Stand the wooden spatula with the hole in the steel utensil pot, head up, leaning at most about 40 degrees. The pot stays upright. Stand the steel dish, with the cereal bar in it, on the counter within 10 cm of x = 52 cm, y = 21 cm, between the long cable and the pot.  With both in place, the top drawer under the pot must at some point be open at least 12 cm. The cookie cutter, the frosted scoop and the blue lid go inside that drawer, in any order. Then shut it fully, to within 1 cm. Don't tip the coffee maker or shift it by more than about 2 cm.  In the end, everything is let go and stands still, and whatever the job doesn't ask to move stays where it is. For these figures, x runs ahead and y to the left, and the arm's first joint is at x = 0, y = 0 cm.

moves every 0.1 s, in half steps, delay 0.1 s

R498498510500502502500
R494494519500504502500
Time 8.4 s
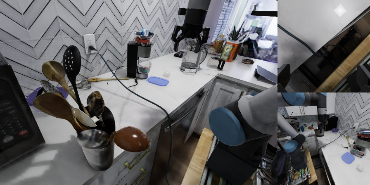C531 R553536401499600502600501507085

R490486545501510506493
R486482563502512511493
R479474594503520517485
R473468613503524519491
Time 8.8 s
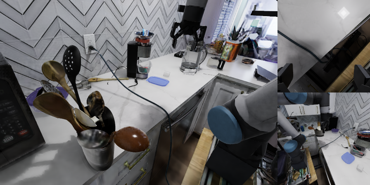C531 R551533412493600504600507500078

R469462633502528521482
R470460639502528523490
R470460641502528523482
R470460641504528523491
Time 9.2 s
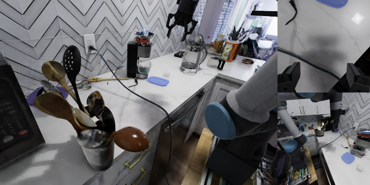C531 R545525436480598508596521483060

R472462641504528523482
R473462644504528525491
R475464638504528525484
R476466632504526523492
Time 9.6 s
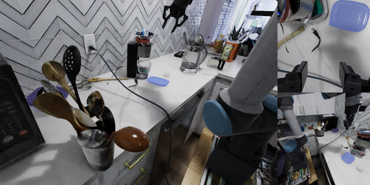C531 R539518462467593516587537467042

R482474609503522519488
R485478593503518515495
R491488559502512511494
R494492542501508506500
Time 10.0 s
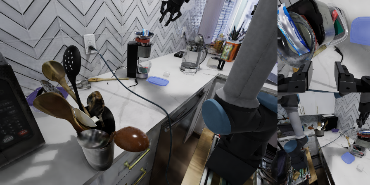C531 R536513480460589522579546459030

R501498518
R502502509
R502504502
R502504500
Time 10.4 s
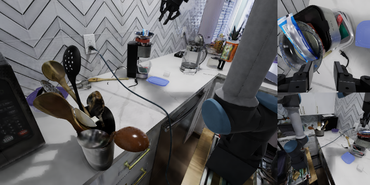C531 R536512482459588523577547457028

R502504500
R502506500
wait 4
R497506504500494500500
R494512509500488500500
R488524522502474498500
R484532532502462498500
R478544545505444497500
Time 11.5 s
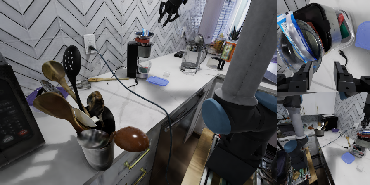C531 R534517485457588517583547469028

R474552552505436497500
R472554554505438495500
R473550546505446497500
R472548529502464498500
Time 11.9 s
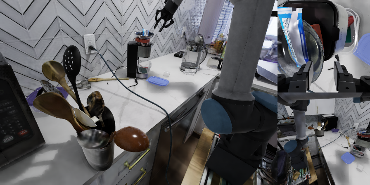C531 R530526494455589503589545503028

R473548515502478498500
R475538505500492498500
R479528502
R488514500500500500472
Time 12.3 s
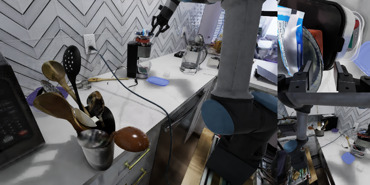C531 R526534496456590499589544512028

R494508499500500500472
R496502497500500500473
R496500497500500500487
hold
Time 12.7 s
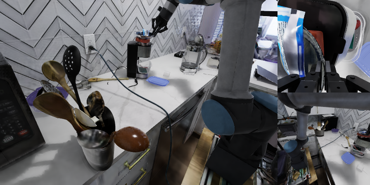C531 R525534496455589499589544511004

hold
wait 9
R500490498
R502480498
R501456492
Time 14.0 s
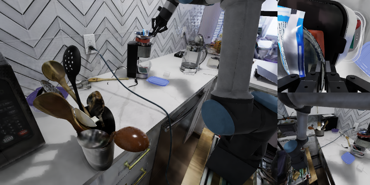C531 R525534496456590499589544511004

R500436488
R490438464502506502496
R482452444500512502497
R470476407499516504497
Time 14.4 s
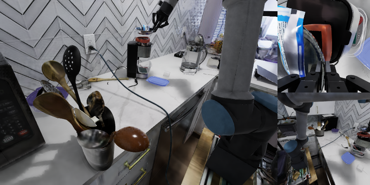C531 R524526490455589499589545508004

R463488390500518502497
R460514373500516502497
R460530375500514502497
R464552377500510502497
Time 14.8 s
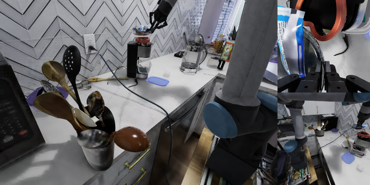C531 R517529469455589502589545498004

R465558384502510502497
R467570390500508502497
R470572397502506502497
R472576399500504502497
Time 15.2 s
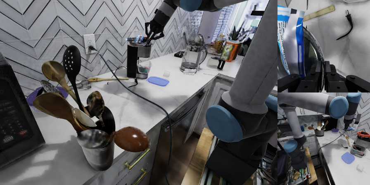C531 R511542448454589504588546493004

R472576399502506502497
R472578399
R471576401502506502497
R471576401
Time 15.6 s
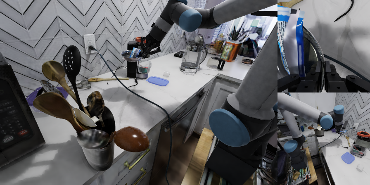C531 R507557430454588506588547490004

R471576401500506500497
R471578401
R471578401500506502497
R471582401
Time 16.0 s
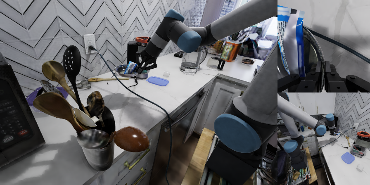C531 R502572411454588507587547487004

R470582401500506502497
R472584407
R476586412500506500497
R483586440
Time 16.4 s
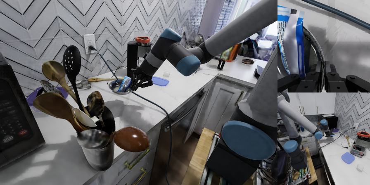C531 R497588394453588508587547485003

R487584461
R493562484
R498542491
R498518500
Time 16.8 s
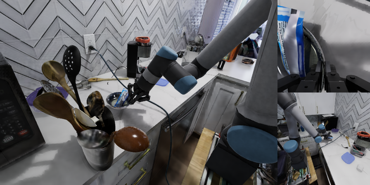C531 R495600389454588509587547484003

R498508502
hold
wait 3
R498506502
R498516502502500502497
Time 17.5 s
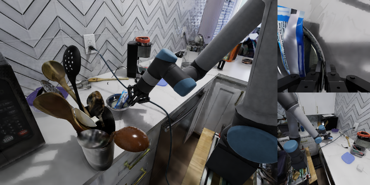C531 R495601389454588509587547484003

R498526502503500505497
R500534500
R500532498501500504497
R502528498
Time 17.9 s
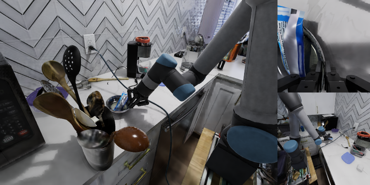C531 R495606389451587510585550485003

R502516500502500502517
R502508500502500500517
R502502500500500500517
R502502498500500500507
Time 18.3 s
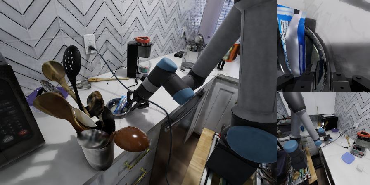C531 R495608389450586511585551485020

hold
hold
hold
hold
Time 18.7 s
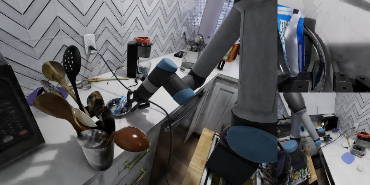C531 R495608389450586511585551485020

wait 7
R506490499
R511482498
R523456496
R532440494
R526432493499492494500
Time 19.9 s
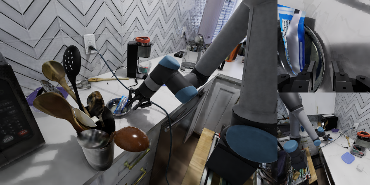C531 R498604388451586511585551485020

R513440494498484489500
R486452497497468481500
R468460498496456475500
R447464498496442467506
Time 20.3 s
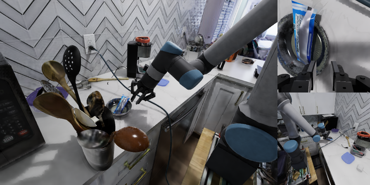C531 R498594387459591501591541499020

R443464498495436462506
R442464497495432458508
R443466498495430458500
R443466498495430458505
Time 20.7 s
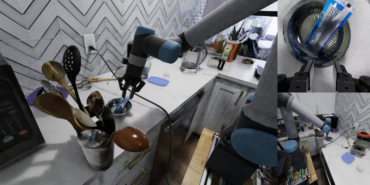C531 R488587386487598486591517537029

R445468498494430458500
R443468500494430458505
R443470500494430458500
R439472511495430460505
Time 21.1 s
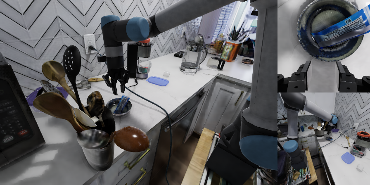C531 R479581386520596483568498573034

R437474523495430460500
R437488553496434465506
R439500574496438467500
R444516606498446475506
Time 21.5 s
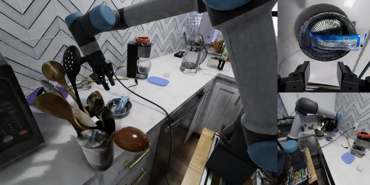C531 R468578395547588495531489594039

R450524619497454481500
R457534634498462489505
R460538639498464489500
R462540641499466492505
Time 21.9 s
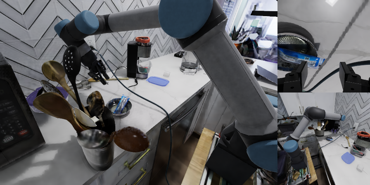C531 R460583418555583508503488599044

R461540643499466492500
R464540638499468492505
R467538632499470492500
R471532611499476492500
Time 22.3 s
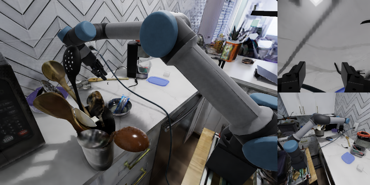C531 R453590443556580519482489598049

R477526593499480494500
R485518560501486496500
R490514541500490498500
R497508518
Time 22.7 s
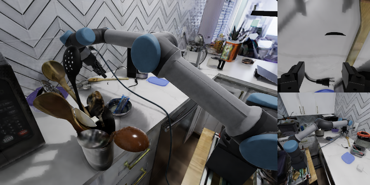C531 R449593456556579525472489595049

R498506510
R502504502
hold
hold
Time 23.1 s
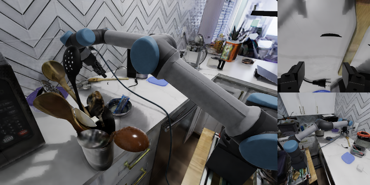C531 R449594457556579525471490595049

hold
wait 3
R502506509
R505512517
R510524536498498500505
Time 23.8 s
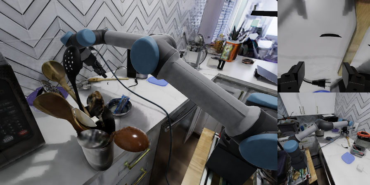C531 R450595458556579525471490595049

R513534549498498500505
R516540558498498500507
R516540556
R512536545
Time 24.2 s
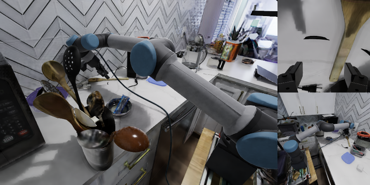C531 R452601467556579525470491595057

R508532536
R503528527
R502526525
R500522520
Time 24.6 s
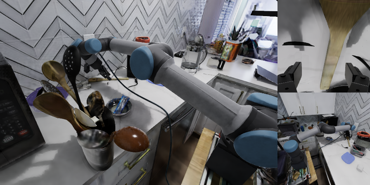C531 R454607473556579525470491595057

R501518516
R501510508500498500460
R499504504500498500460
R500500500500500500460
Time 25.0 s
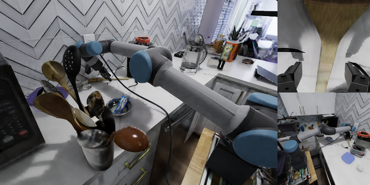C531 R454610475556579525469491595041

R498496500500500500460
R498498500500500500473
R498498500500500500481
R500500500500500500481
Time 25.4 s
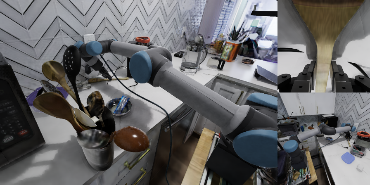C531 R454609475556579525470491595019

R500502498500500500481
hold
hold
hold
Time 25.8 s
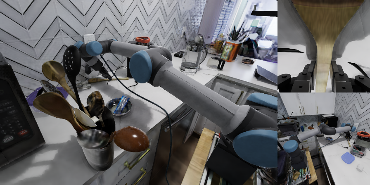C531 R454609475556579526470491595019

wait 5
R500492500502502500490
R500486500504502501490
R500484502517508505490
R499486504527512507490
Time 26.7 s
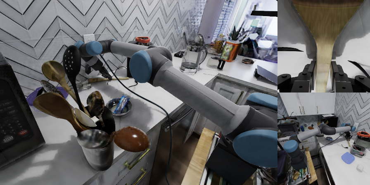C531 R454609475556578527471488595019

R494476501531512510490
R488470498526508511490
R476454485516498511490
R466444477510490512490
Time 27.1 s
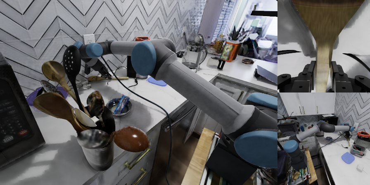C531 R453607475554577535478473594019

R456446453504490513490
R453458434503494515490
R453460412498496522490
R457456401493494529490
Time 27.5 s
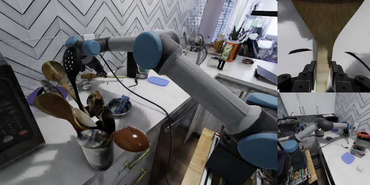C531 R445600464544581539476468592019

R474440398480488541490
R486426400473482548490
R498412400465474557490
R500408398462474560490
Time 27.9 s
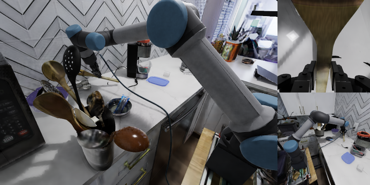C531 R442589445516595527475477594019

R509404398460472560490
R513404397463474556490
R531408396467476547490
R544412394470480539490
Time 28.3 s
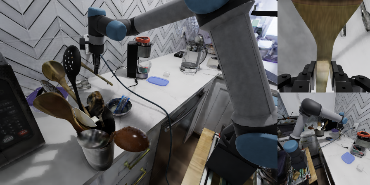C531 R444574425479598502465490593019

R562418396476484528490
R572424397480486521490
R580428397485488514490
R580430397486488510490
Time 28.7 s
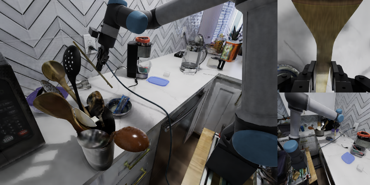C531 R457561405466593485457498590019

R579436393488488510490
R577438392490486510490
R574440388492486513490
R572442387492486513490
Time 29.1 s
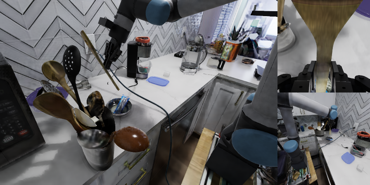C531 R471550385462589476450502586019

R569444381494486513490
R565446378495486513490
R561452379497486514490
R556456382497486514490
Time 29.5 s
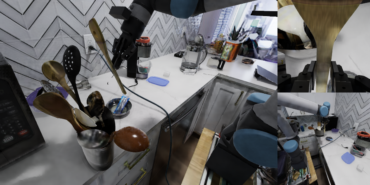C531 R483541363457585468442501582019

R545464400498488512490
R538470415500490510490
R524480446501492506490
R517484462501494504490
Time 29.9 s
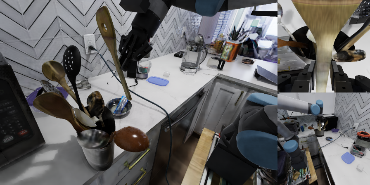C531 R490535347454581465437498578019

R507492485
R503494492
hold
hold
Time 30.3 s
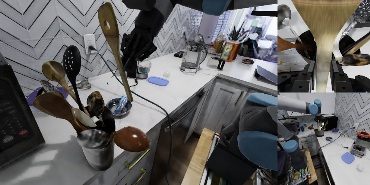C531 R491535345454581464436498577019

R496496491497498504490
R491494484495498507490
R478488465487494518490
R470484452481492525490
R465482445476488528490
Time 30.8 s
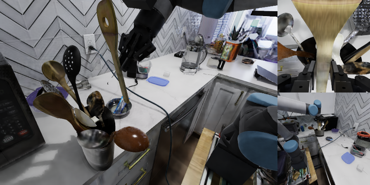C531 R487533340448574457434497575019

R468484451479488527490
R476506465484492519490
R484526477490496512490
R494546491495498503490
